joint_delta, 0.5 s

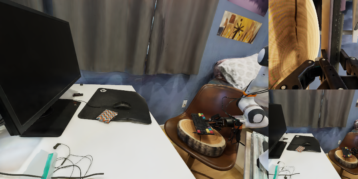R joints -73 68 -6 -100 74 101 -76, 288 -385 -100, 83 44 -35, 33 11 94, 28. Camera 214 593 398, 62 -70 -36, -71 -69 12

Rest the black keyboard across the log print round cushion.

R483557506541510509471473
